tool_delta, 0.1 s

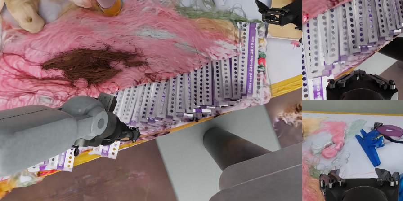R 263 703 311, -36 58 73, 89 -2 45, 89. L -112 785 -88, 29 94 -19, 92 -33 -21, 0. Camera 872, -9 100 3, 100 9 0

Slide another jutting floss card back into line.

L446473487500499499500
